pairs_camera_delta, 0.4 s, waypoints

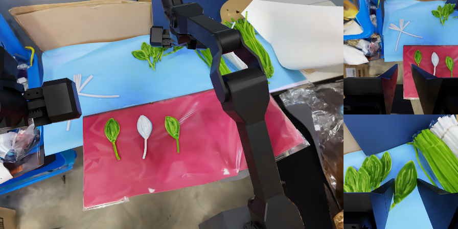R 27 -250 764, 3 -8 100, 100 7 -3, 37. L -244 -3 389, -13 3 99, 97 -21 14, 24. Camera 581, 1 -51 -86

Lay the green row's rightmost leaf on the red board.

R: position x=+34 y=+121 z=-82 rotation rx=-1.6 ry=-8.7 rz=-16.1 grip=-5 | L: position x=+0 y=+0 z=+0 grip=-1
